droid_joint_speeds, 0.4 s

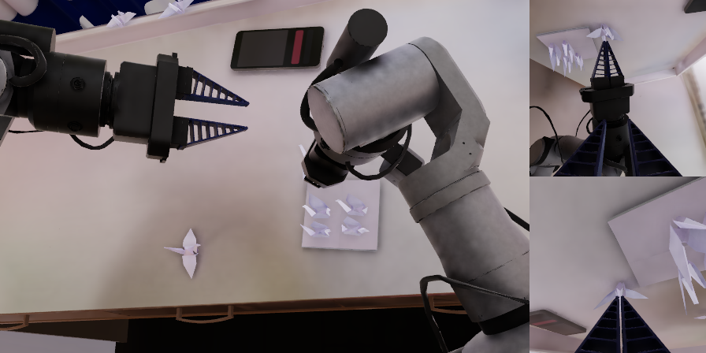R joints -34 -19 16 -86 -41 82 54, 428 -78 34, 16 34 -93, -87 48 3, 4. L joints -50 36 -29 -75 99 70 -11, 432 -13 184, 0 -80 -59, 98 -12 17, 29. Camera 139 -222 726, 35 29 -89, -1 -95 -31

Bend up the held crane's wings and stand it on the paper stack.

[-0.02, -0.02, -0.02, -0.05, -0.02, 0.07, 0.03, 0.99, 0.02, 0.00, 0.00, -0.01, -0.02, -0.02, -0.01, 0.56]
